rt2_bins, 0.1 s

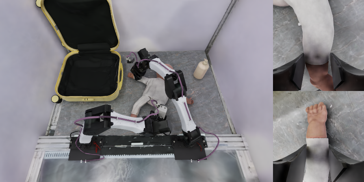R 473 -1 28, 18 55 -81, 89 -44 -11, 41. L 123 -125 36, 67 -32 -67, -40 -92 4, 46. Camera -181 -8 937, 50 1 -86, 0 -100 -1

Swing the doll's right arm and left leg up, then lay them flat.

0 128 128 128 128 128 128 178 128 128 128 128 128 128 169
